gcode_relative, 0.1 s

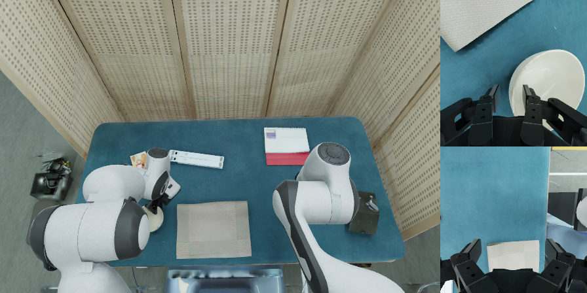R 327 -252 314, -2 0 -100, -100 0 2, 85. L 397 277 44, -31 17 -93, -80 48 36, 32. Camera 50 -13 1170, 50 2 -87, 0 -100 -2

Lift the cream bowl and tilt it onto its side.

T2 G91 G1 X0.2 Y-0.4 Z0.0 A0.0 B0.0 C0.0 S31.9
